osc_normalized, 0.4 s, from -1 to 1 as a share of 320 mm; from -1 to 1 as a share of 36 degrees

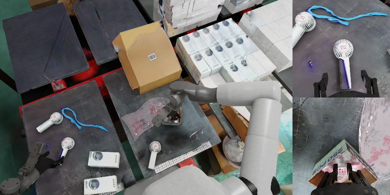R 402 -212 26, -2 5 -100, 94 34 0, 20. L 448 395 79, 48 -43 -76, -66 -75 0, 72. Camera 121 66 1043, 39 -18 -90, -42 -91 0

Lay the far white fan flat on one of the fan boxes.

[0.000, 0.000, 0.001, 0.000, 0.000, 0.000, 0.28, 0.000, 0.000, 0.000, 0.000, 0.000, 0.000, -1.00]
